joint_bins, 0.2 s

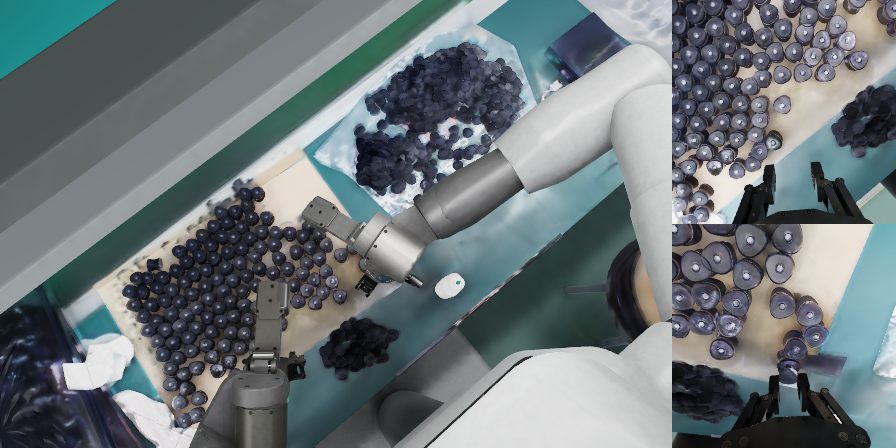R joints 62 37 -103 -110 139 23 -69, 262 -96 43, 1 0 -100, 25 -97 0, 18. L joints -32 52 68 -129 -110 56 66, 255 108 100, 20 -17 -97, -65 -76 0, 35. Camera 193 45 1054, 17 -14 -98, -64 -77 0

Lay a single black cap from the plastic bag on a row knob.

130 126 123 130 127 126 132 39 128 128 128 128 128 128 128 117
